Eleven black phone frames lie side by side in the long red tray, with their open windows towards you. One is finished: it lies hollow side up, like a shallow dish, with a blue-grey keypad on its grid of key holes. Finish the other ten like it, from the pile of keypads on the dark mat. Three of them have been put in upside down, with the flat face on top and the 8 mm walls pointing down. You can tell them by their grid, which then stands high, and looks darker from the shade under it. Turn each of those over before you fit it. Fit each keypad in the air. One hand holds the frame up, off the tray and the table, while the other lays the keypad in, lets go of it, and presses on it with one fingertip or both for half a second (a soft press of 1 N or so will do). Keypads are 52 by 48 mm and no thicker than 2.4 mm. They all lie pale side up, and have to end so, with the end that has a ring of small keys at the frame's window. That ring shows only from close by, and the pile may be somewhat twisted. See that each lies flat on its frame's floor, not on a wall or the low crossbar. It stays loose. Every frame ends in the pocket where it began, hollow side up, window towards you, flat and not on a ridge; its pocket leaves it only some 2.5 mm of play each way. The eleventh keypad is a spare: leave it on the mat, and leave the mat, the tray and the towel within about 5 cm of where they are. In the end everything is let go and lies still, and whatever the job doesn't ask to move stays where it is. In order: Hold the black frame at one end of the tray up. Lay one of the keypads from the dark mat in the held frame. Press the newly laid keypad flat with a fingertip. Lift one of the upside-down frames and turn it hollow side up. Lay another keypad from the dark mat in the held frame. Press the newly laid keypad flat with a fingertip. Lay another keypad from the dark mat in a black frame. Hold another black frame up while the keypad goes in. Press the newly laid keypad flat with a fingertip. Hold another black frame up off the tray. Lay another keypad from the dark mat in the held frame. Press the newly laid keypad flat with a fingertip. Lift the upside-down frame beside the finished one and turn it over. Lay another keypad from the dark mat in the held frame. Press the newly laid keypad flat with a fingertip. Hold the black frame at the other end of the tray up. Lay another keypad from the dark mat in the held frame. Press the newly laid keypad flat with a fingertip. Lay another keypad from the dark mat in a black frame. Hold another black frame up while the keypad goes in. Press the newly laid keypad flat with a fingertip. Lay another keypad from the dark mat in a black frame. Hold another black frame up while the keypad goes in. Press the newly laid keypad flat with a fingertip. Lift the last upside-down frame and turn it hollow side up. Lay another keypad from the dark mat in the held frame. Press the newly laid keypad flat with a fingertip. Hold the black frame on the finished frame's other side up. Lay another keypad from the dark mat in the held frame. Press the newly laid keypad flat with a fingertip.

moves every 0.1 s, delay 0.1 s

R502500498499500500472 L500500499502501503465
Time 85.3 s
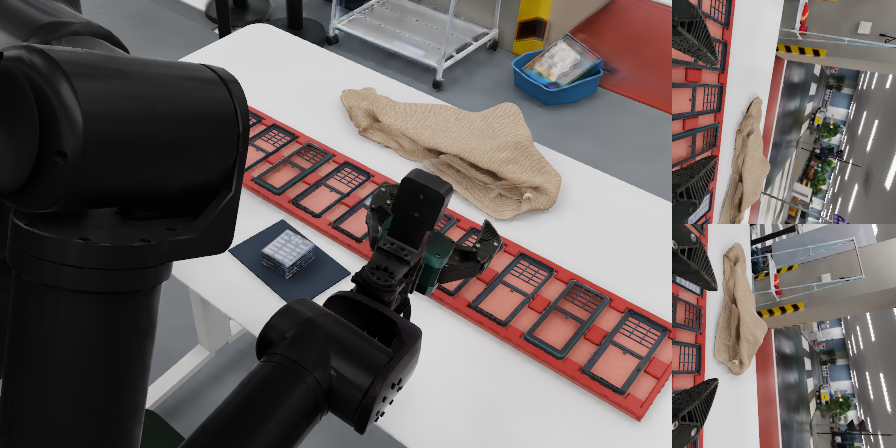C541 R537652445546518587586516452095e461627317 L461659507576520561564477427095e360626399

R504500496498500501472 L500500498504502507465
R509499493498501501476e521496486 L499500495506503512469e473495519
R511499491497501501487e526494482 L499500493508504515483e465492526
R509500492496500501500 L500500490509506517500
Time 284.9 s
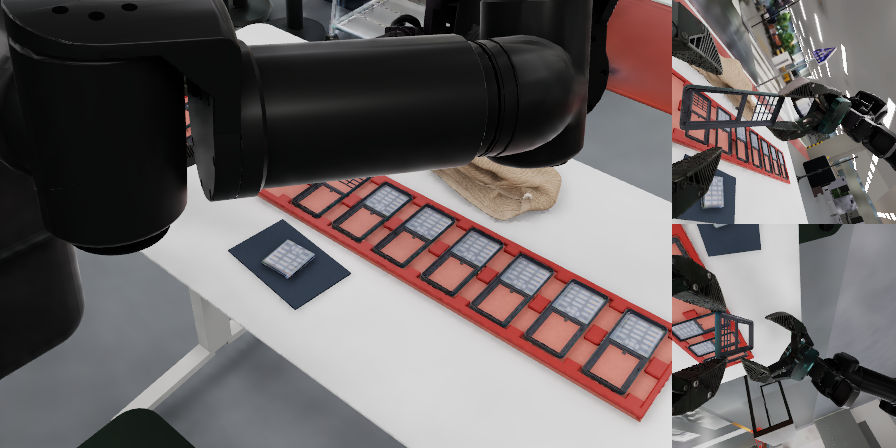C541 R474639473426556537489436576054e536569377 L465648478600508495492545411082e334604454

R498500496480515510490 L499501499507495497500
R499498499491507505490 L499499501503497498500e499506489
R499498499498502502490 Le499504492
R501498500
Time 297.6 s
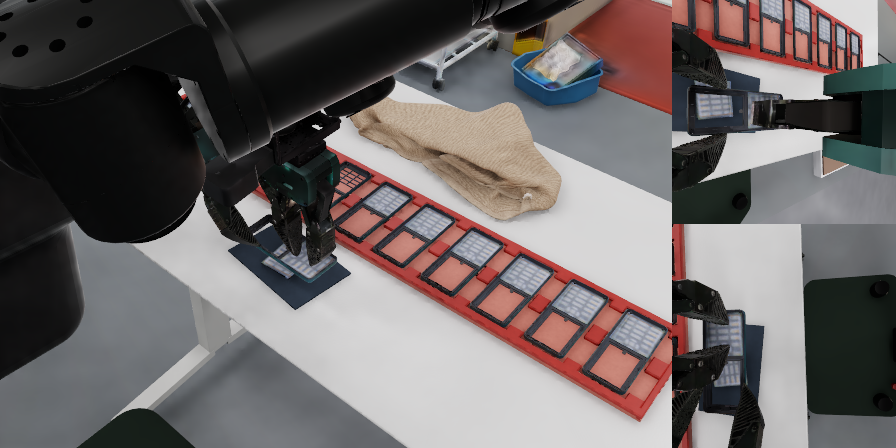C541 R489671435501600502427500568025e531547387 L481672444552571453433500425054e362614466

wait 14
R501499499
R501498499
R501494500
R500491500
R498490501
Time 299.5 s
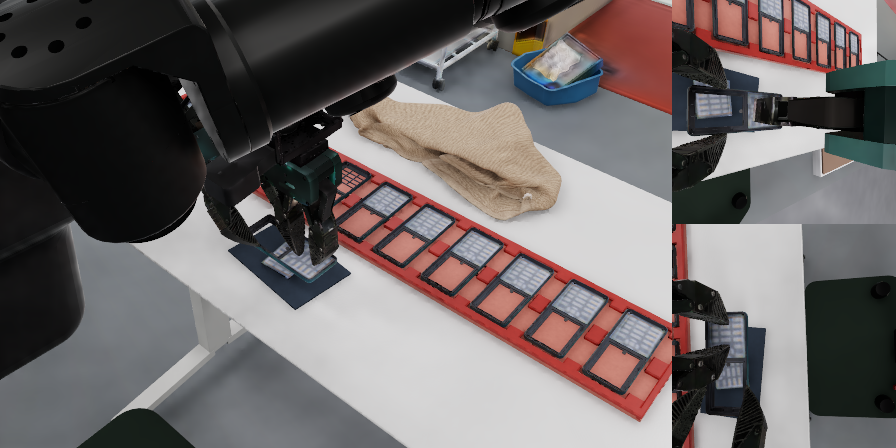C541 R490670435502600501427500569025e531546387 L481671444552571453433500426054e362614466

R497490501
R497492502
R496492501500499500535
R496492501500499500535
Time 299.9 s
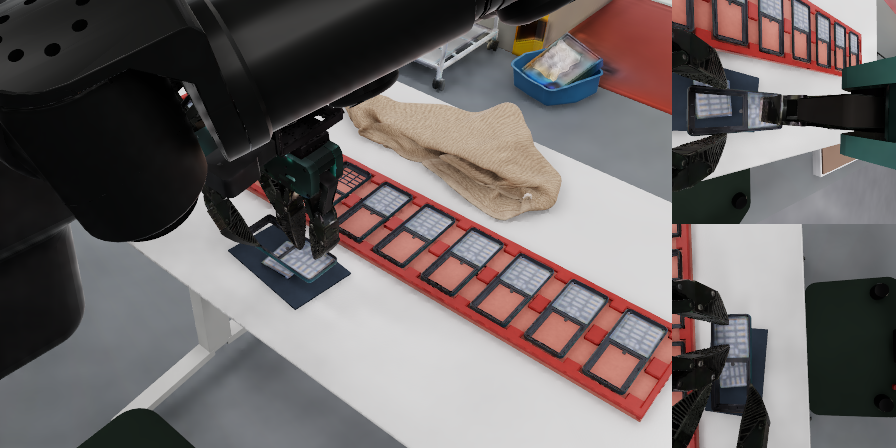C541 R490667435502600501427501568032e532545386 L481671444552571453433500426054e362614466

R496493502500499501528e502501496
R497495502500500501511e503502496
R497498502
R497499501
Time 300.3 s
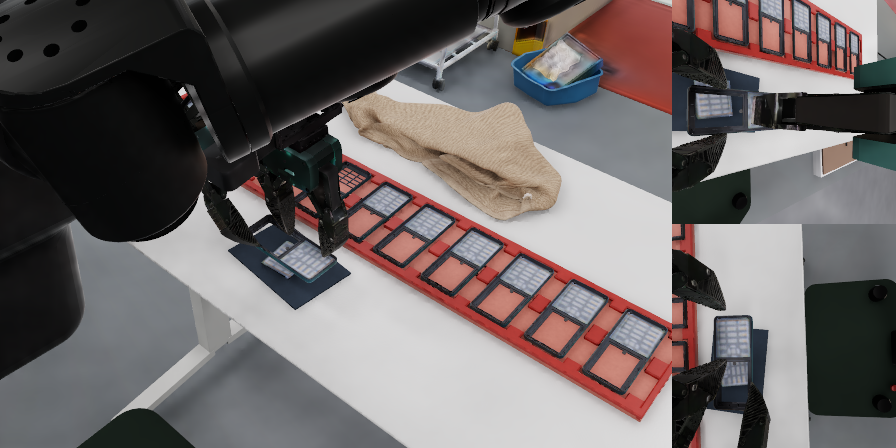C541 R490665435502600501427501568059e532545385 L481671444552571453433500426054e362614466

R497499501
R497499501
R497499501
hold
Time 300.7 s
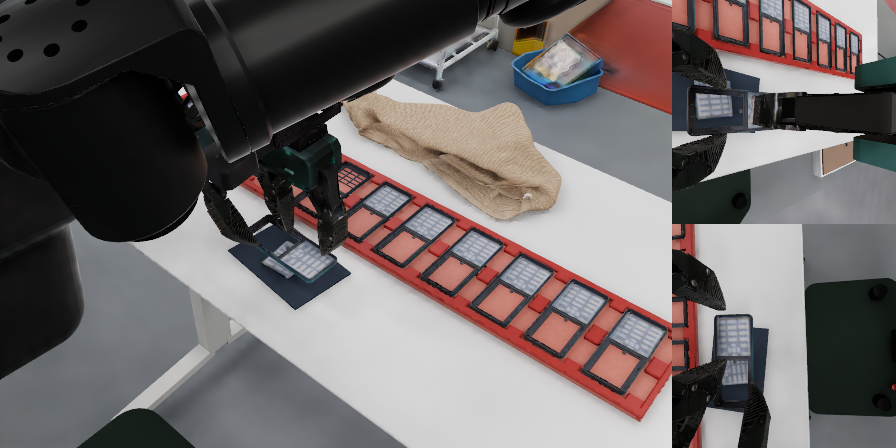C541 R490665435502600501427501568059e532545385 L481671444552571453433500426054e362614466

hold
hold
Le500490511
Le501480522
L498500501e502474527
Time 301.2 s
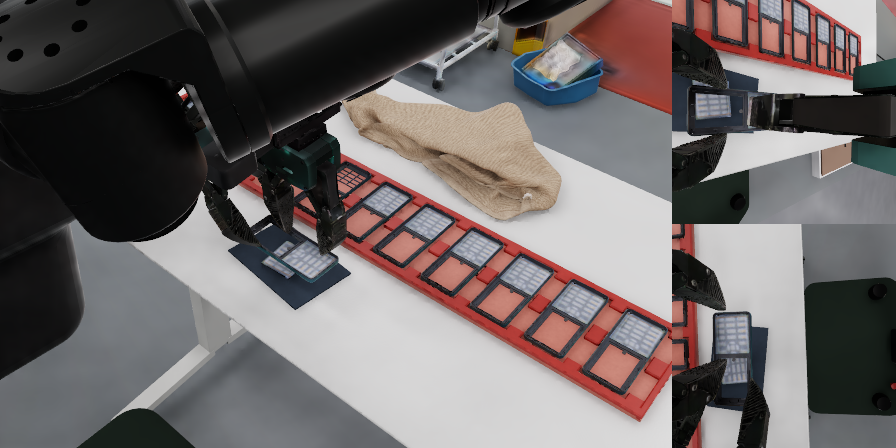C541 R489665435502600501427500568059e532545385 L481671444553571453434500425054e363611469

Le504472527
L498501501e506469528
L498502502e507465529
L497502504e509463529
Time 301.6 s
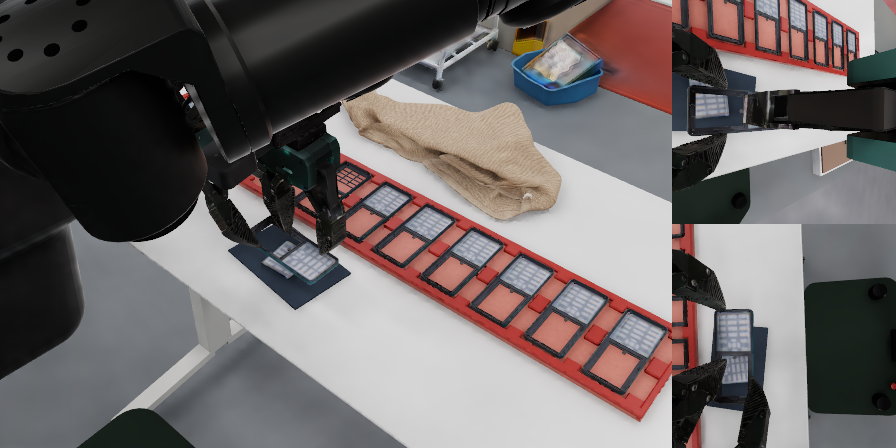C541 R489665435502600501427500568059e532545385 L482671443552571452432500427054e365602478

L497502506e510461528
L497502508e512459527
L497502507500497501490e510466521
L497502507500497501490
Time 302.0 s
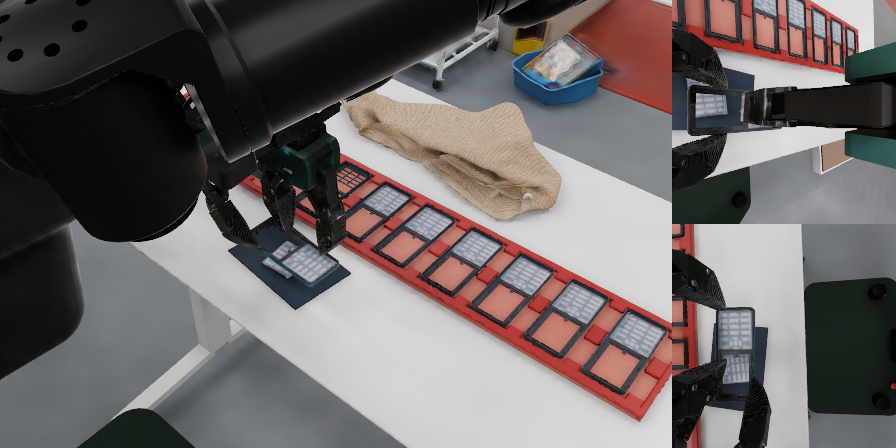C541 R489665435502600501427500568059e532545385 L482671442552571452432500427054e367594485

L497501507
L498501505
L499500503
L499501501
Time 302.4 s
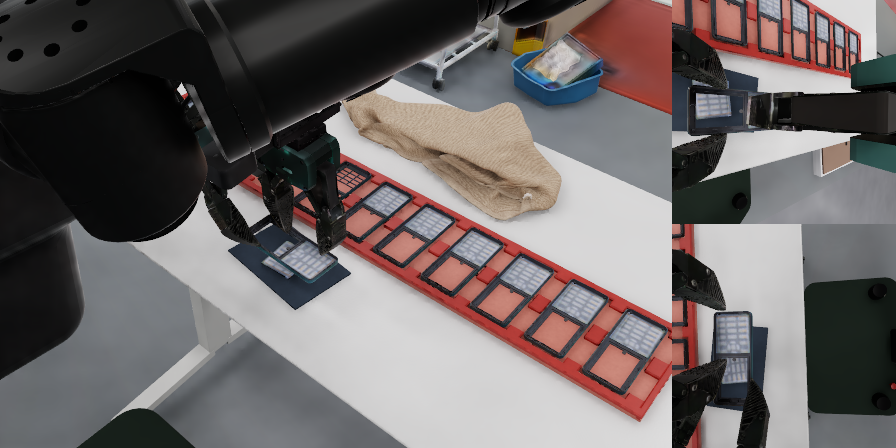C541 R489665435502600501427500568059e532545385 L481671444552571453433500426054e368590487

hold
hold
hold
R501500499 L500500505500497502490
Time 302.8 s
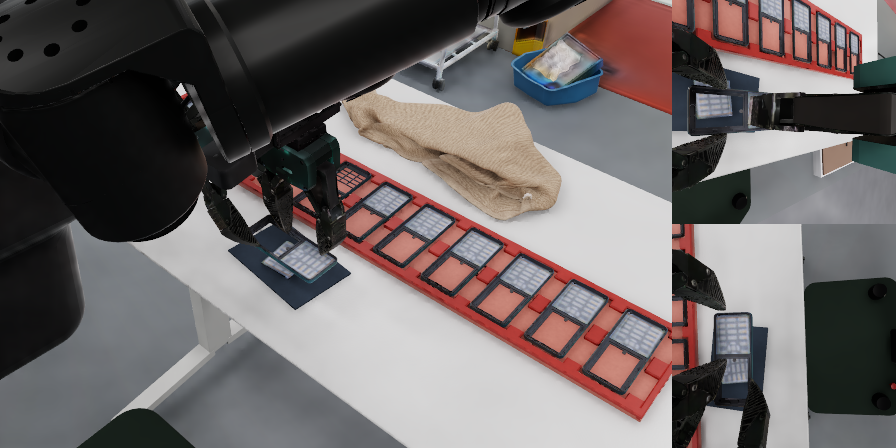C541 R489665435502600501427500568059e532545385 L481671444552571453433500425054e369589487

R502500499 L500500508501494504490
R503501500500499500500 L501499514502488506490
R505502500 L501498516502485507490
R506502501 L501498517502484507490
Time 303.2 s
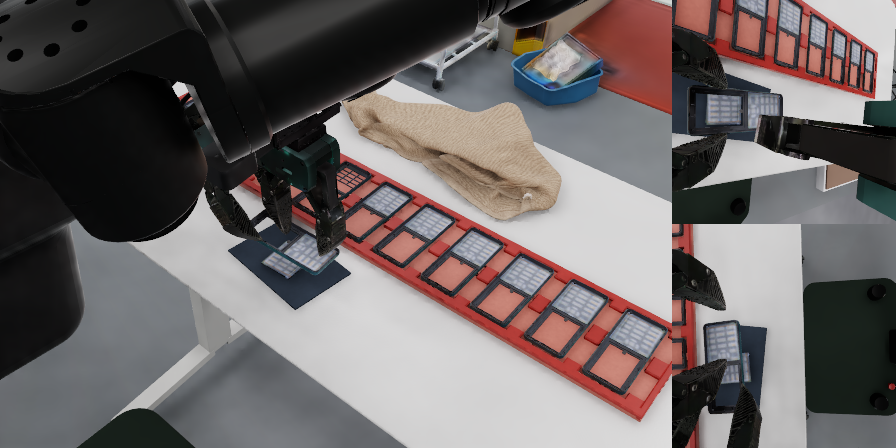C541 R490665435501600501426500567059e532545385 L481672450552577463447496416054e369589488

R506502500500499500500 L501498518503483507490
R506502500 L501498516502483506490
R507502500500499500500 L501498515502483505490
R506502500 L501499516502482504490
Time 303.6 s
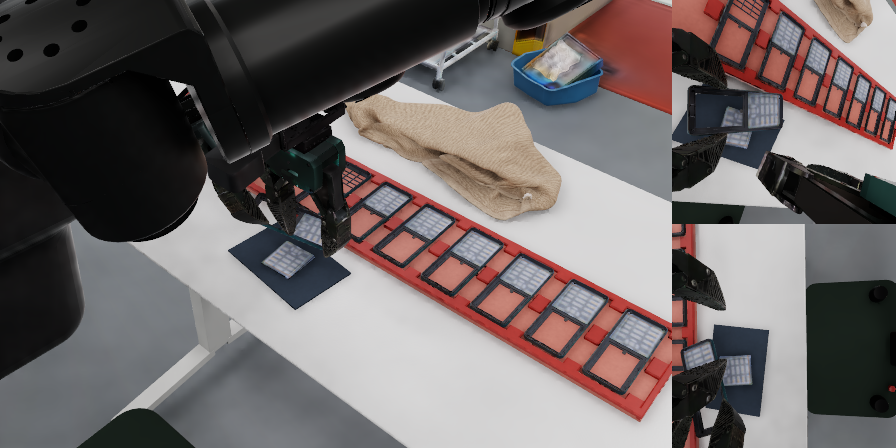C541 R491666435500600501425500566059e532545384 L480672460552583481471496404054e370589488

R506502500 L501499515502483504490
R506502500500499500500 L499501516501482503490
R506502500 L501500516501482502490
R506502500500499499500 L500502516502482501490
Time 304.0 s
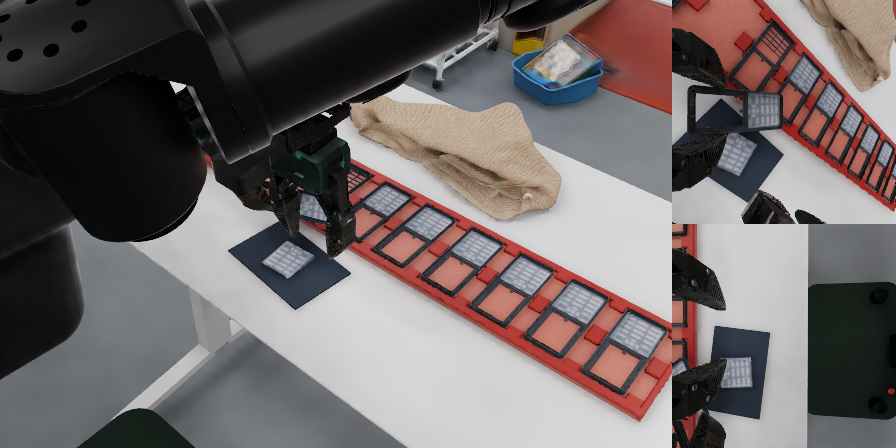C541 R492667435500600501424499565059e533545384 L480672468552586498498499400054e371592486

R506502500 L501501516502482500490
R505502500500499500500 L499503515501481500490
R506502500 L500503516502481499490
R506502500500499500500 L500505515502482498490
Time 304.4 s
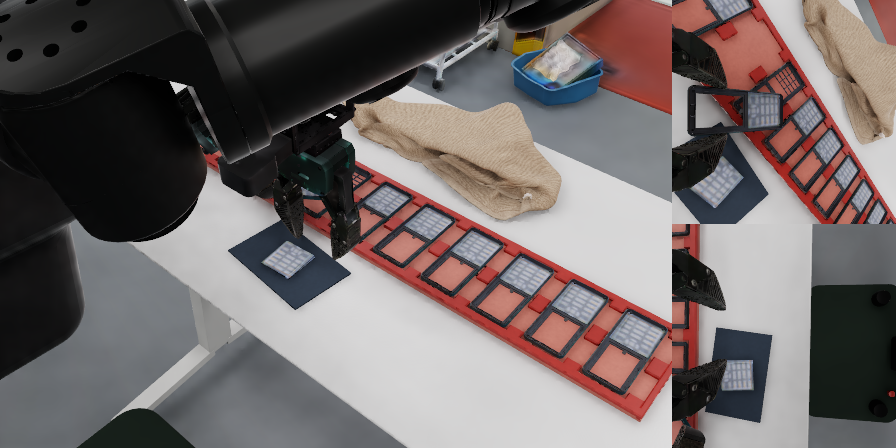C541 R493667435500600501423499564059e533545384 L480672477550585516526503403054e370596484

R506503500 L499506515502482497490
R506503500500499500500 L499507515502482496490
R506502499 L499508514501482495490
R506502500500499500500 L499509515502483494490
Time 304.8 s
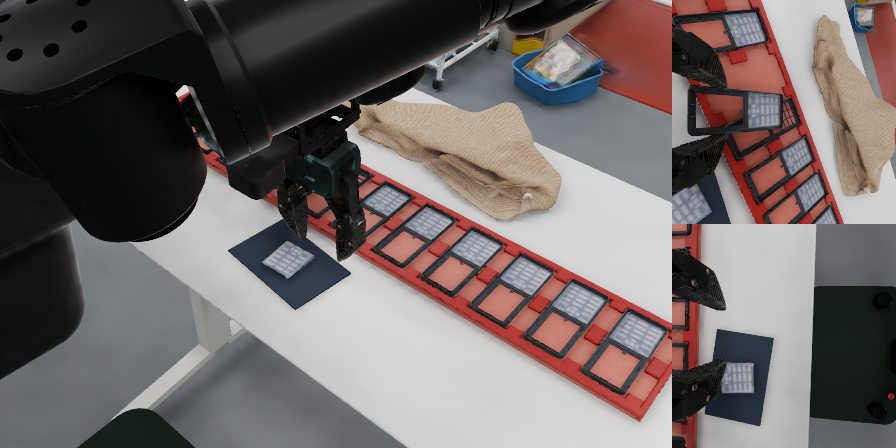C541 R495668435499600501422499563059e533545384 L480674485549581533551504414054e369601481

R506502500 L499509514502484495490
R505502500 L499507506501490497490
R504501499 L500506505501492496490
R504501500500499500500 L500506508501492496490
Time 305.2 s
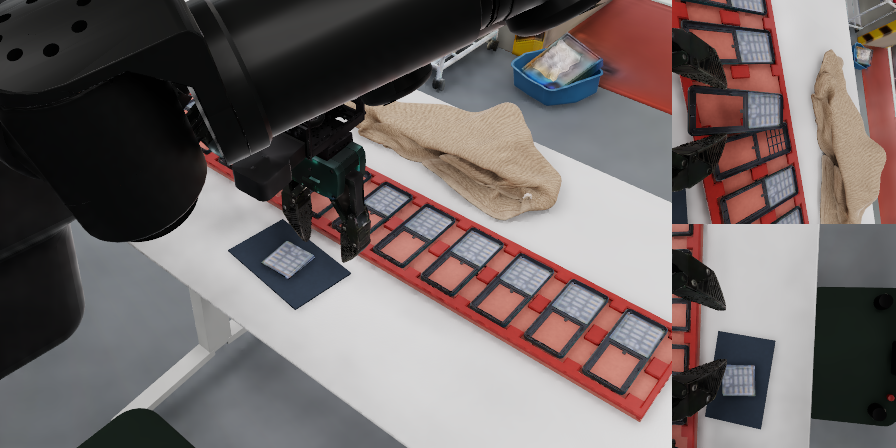C541 R496668435499600501422499562059e533545383 L480675491548576544566503425054e368605477

R504501500 L499508506501492497490
R504501500 L500505505501493497490
R503501500 L500504501500496498490
R503501500 L500505502500496498490
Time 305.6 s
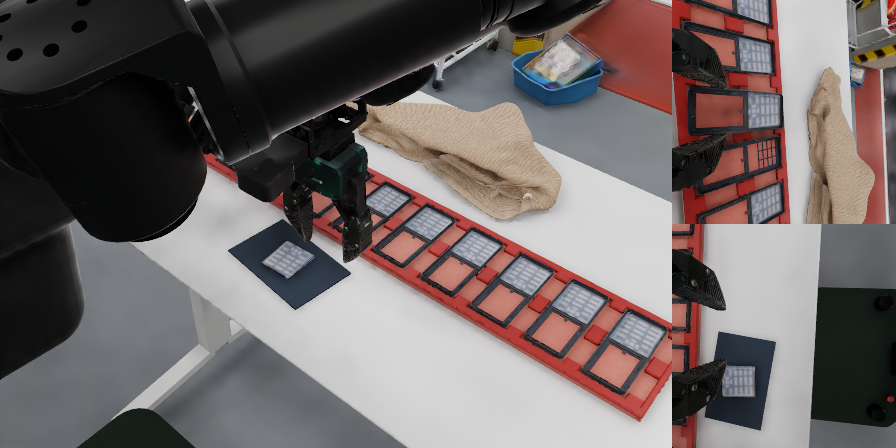C541 R496669435499600501421499562059e533546383 L479678493546574550572501431054e367608475

R503501500 L501505504501496497490
R502501499 L500507503501496498490
L499505500500497499490
L500503498
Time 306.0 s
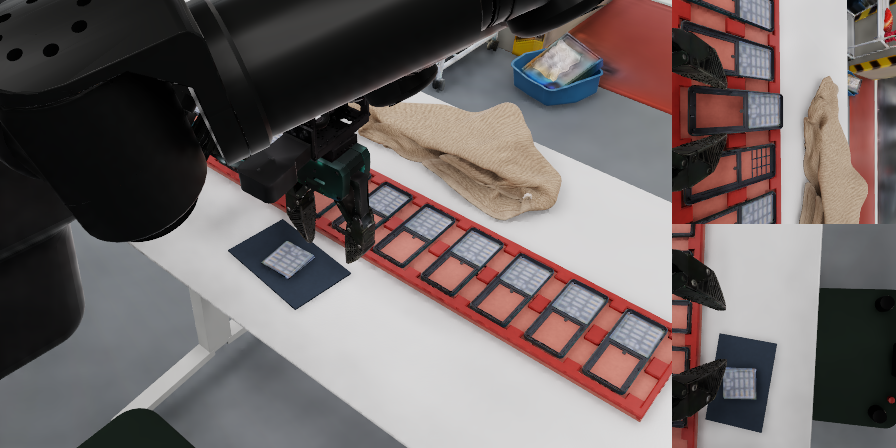C541 R497669435499600501421499562059e533546383 L479679496545571553576500435054e367609473

L500502498
L501501498
L501501497
L501501497
hold
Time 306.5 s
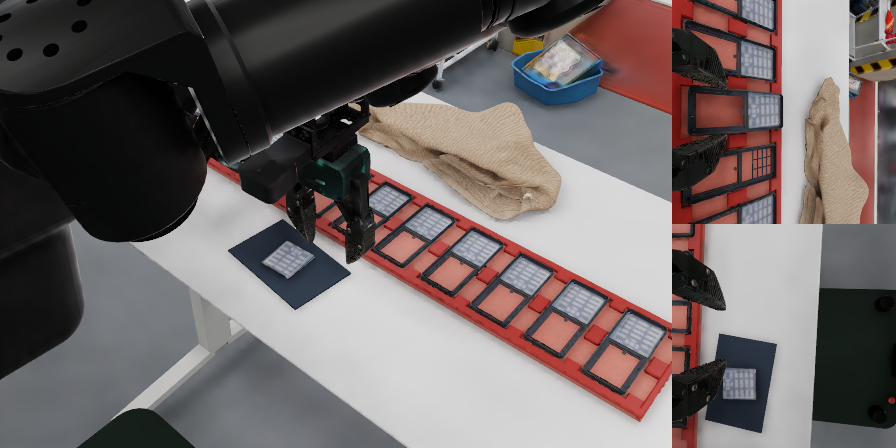C541 R497669435499600501421499562059e533546383 L479679495545571553576500435054e367610473

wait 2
L500503499
L500505499
L500509499
L500510499
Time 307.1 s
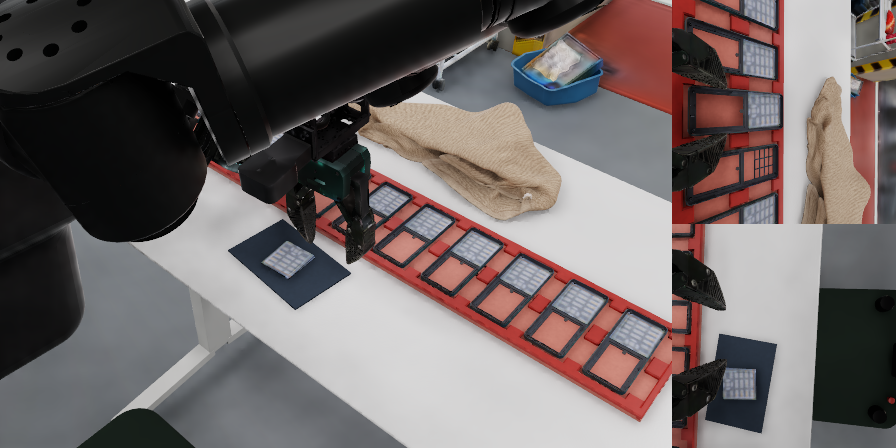C541 R497669435499600501421499562059e533546383 L479681495545571553576500435054e368610472

L500509499
L500506499
L500502499
hold
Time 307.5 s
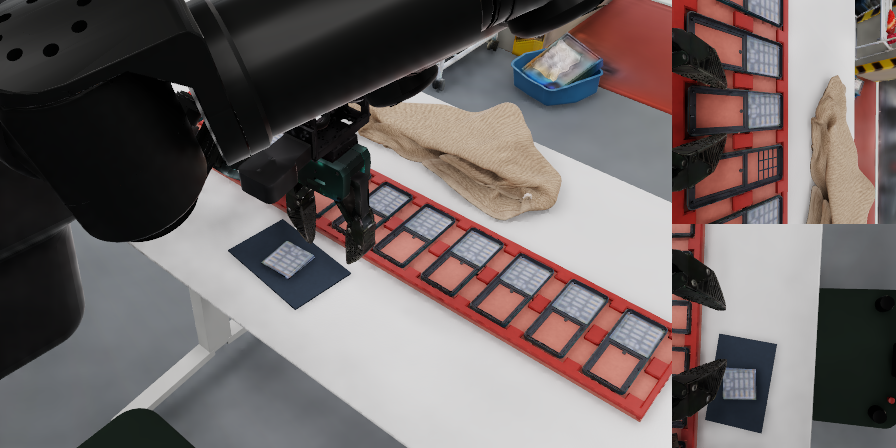C541 R497669435499600501421499562059e533546383 L479683495545571553576500436054e368611472

L500501499500500500514
L500501499500500500514
L500498499500500500511
L500494501500500500505
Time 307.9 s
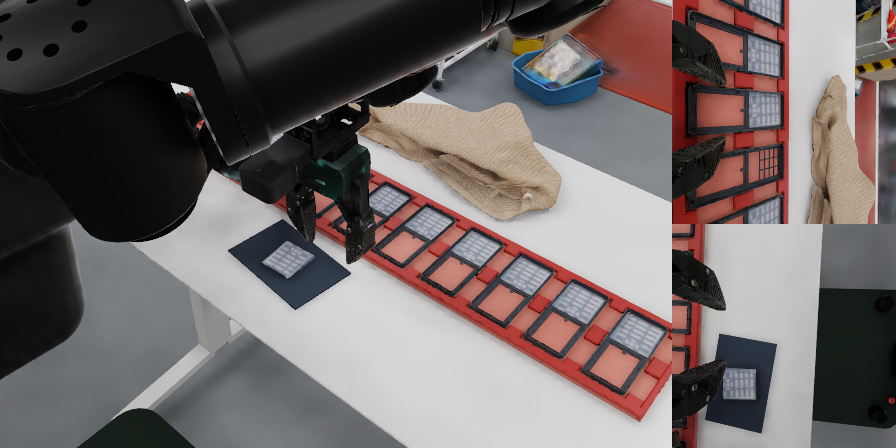C541 R497669435499600501421499562059e533546383 L479683495545571553576500436065e368611472

L500487501
L500481503
L510482496
L518486488
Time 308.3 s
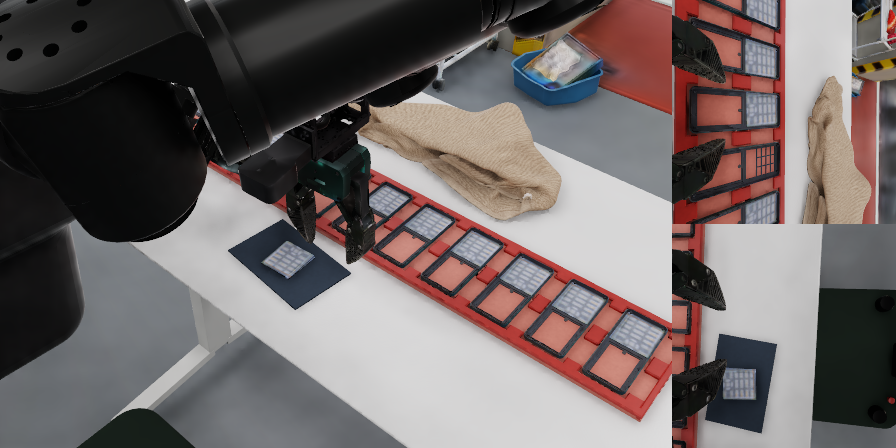C541 R497669435499600501421499562059e533546383 L480678494545572554577500436066e369611472

L526494480
L526500480
L522503483
L517502488
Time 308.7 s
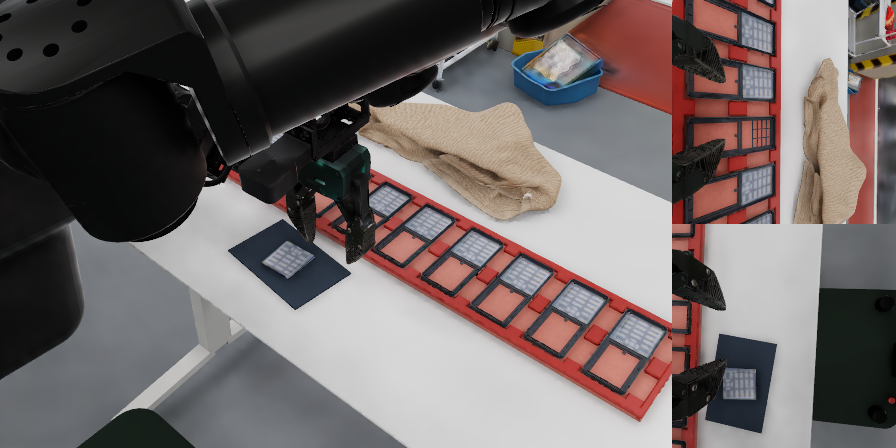C541 R497669435499600501421499562059e533546383 L489678486545572553576499436066e377615470

L510501494
L507504497
L507506498
L507507496
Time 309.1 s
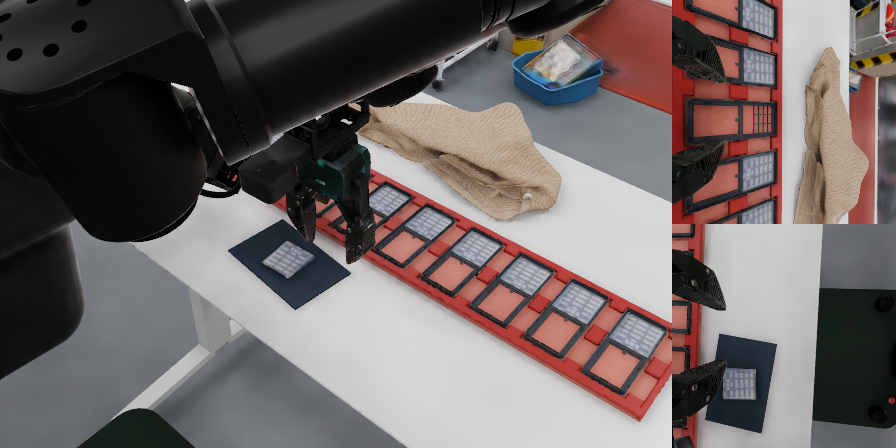C541 R497669435499600501421499562059e533546383 L493680483545572553576500436066e381617468

L506505497
L505505497
L503503498
L501505499
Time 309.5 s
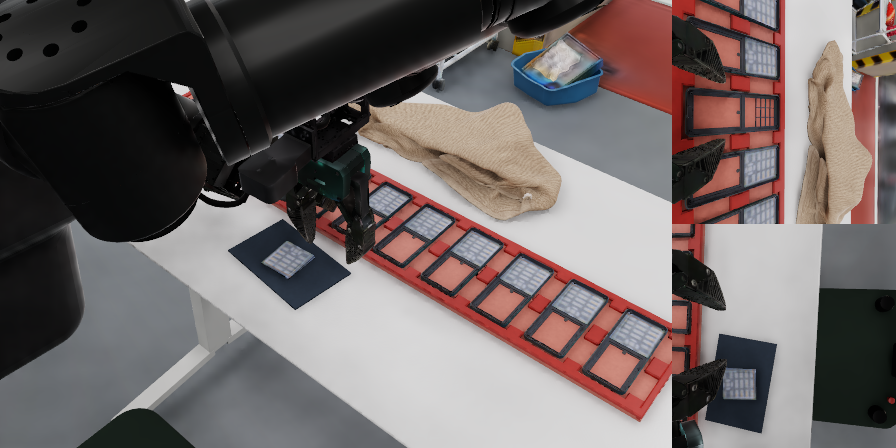C541 R497669435499600501421499562059e533546383 L495682482545571553576500436066e383618467

L500506500
L500507499
L501503499
hold
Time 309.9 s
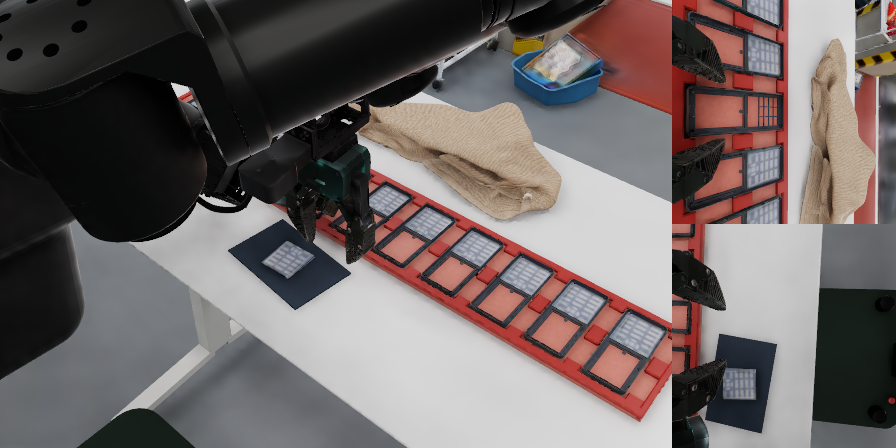C541 R497669435499600501421499562059e533546383 L494684482545571553576500436066e383618466

hold
hold
hold
L500500500500500500474
L500500501500500500474
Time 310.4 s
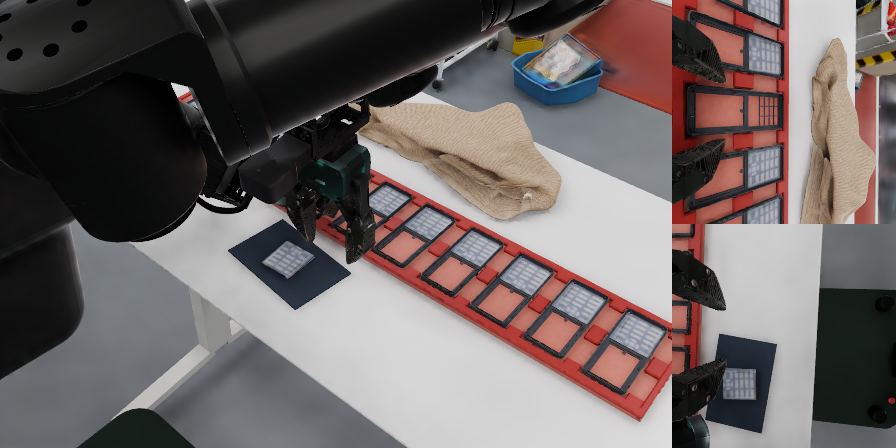C541 R497669435499600501421499562059e533546383 L495684482545571553576500436062e383618466

L500499501500500500479
L500498500500500500487
L500492500500500500487
L500486501500500500487
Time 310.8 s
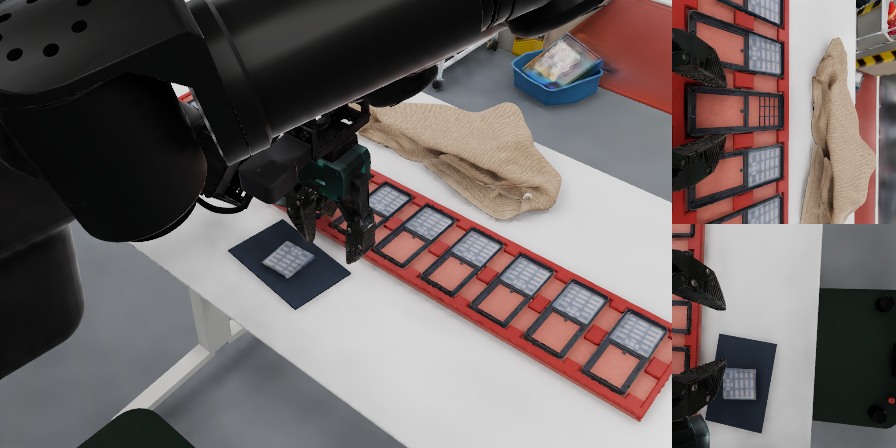C541 R497669435499600501421499562059e533546383 L494683481545572553576500435054e383618467

R498500502 L501483502500502501490
R497500504 L501482502500504502490
R493500506 L501484500499510505490
R491500508 L501487499498514508490
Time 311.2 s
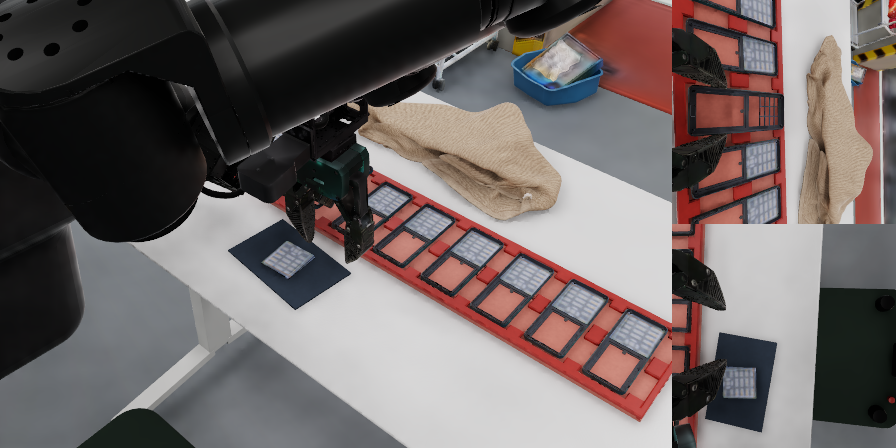C541 R496669436499600501421499562059e533546384 L494678480546575548571502429054e384614470

R490499508 L503488500498516508490
R491499508 L504488500498517508490
R491500508 L502490500498517508490
R490500508 L502491500498517507490
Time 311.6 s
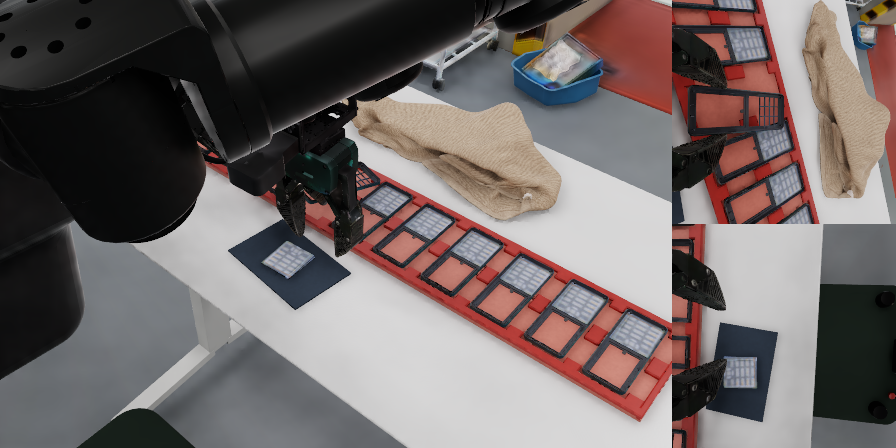C541 R493669439499600501421499562059e531547387 L496675477546583532551505414054e386607478

R490501508 L501493500498517506490
R491502508 L501494500498517505490
R492503508e498512505 L501495500498518504490
R491504508e499514504 L501495500498518504490
